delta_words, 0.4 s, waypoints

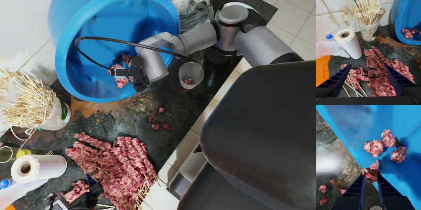R -105 778 339, -35 93 14, 1 -14 99, 34. L -290 667 -90, -51 58 63, 80 4 60, 103. Camera 874, -1 96 28, 100 1 0

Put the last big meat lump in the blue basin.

R right 10 up 3 away 67 tipnear 1 cw 18 tipleft 3 close 22
